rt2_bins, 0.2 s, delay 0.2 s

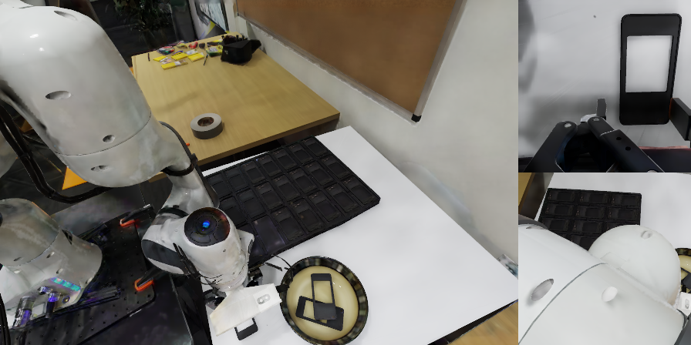R 318 -250 20, 0 0 -100, -99 13 0, 63. Camera 304 -496 696, 31 63 -71, 85 -52 -10

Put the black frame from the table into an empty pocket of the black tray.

0 125 123 125 128 128 128 71
